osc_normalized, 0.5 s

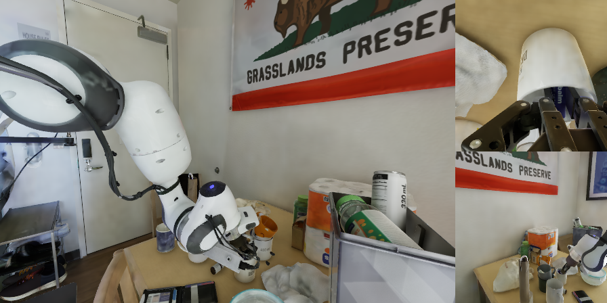R 671 -33 69, 48 14 -87, -27 96 0, 18. Camera 247 -464 517, 62 78 -12, 78 -62 1

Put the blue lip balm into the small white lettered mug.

[0.009, -0.004, 0.001, 0.000, -0.009, -0.001, 0.99]
